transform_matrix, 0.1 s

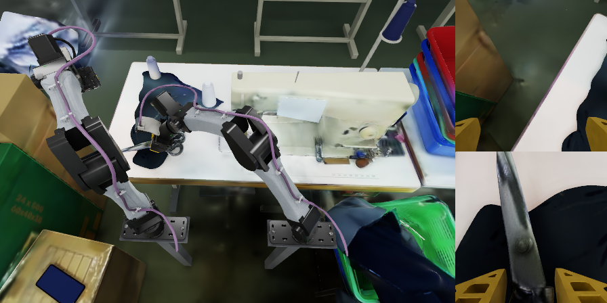R 291 276 53, -2 67 -74, 100 6 3, 33. L 369 479 249, 58 36 -73, 53 -85 0, 75. Camera -195 -9 838, 50 2 -86, 4 -100 0
right matrix: -0.062 0.998 -0.022 0.291 0.736 0.060 0.674 0.276 0.674 0.026 -0.738 0.053; gripper: 0.033
left matrix: 0.618 0.531 0.580 0.369 0.386 -0.847 0.364 0.479 0.685 -0.001 -0.729 0.249; gripper: 0.075

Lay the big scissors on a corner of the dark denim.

right matrix: -0.071 0.993 -0.089 0.280 0.732 0.113 0.671 0.276 0.677 -0.018 -0.736 0.023; gripper: 0.000
left matrix: 0.619 0.532 0.578 0.369 0.386 -0.847 0.365 0.479 0.684 -0.002 -0.730 0.249; gripper: 0.076
